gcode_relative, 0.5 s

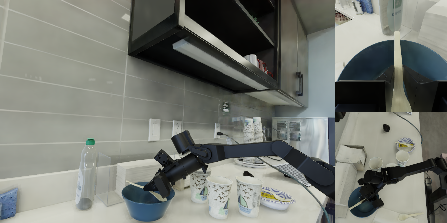R 607 232 79, 63 56 -54, 66 -75 -1, 9. Camera 151 564 295, 75 -66 8, -66 -75 6

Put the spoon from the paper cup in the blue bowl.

G91 G1 X4.2 Y2.4 Z-9.0 A-0.2 B-0.2 C-0.4 S26.9
